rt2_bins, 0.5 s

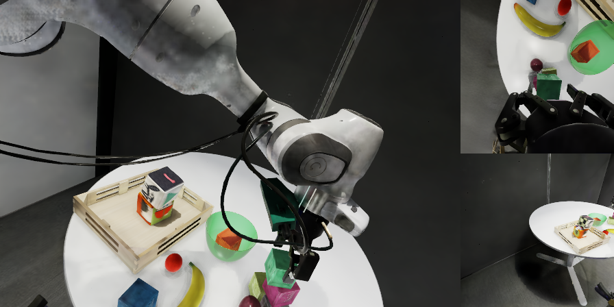R 538 -528 145, -1 2 -100, 91 42 -1, 88. Camera 124 -462 526, 88 26 -40, 38 -88 27

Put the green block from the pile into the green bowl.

0 128 128 119 128 128 128 116
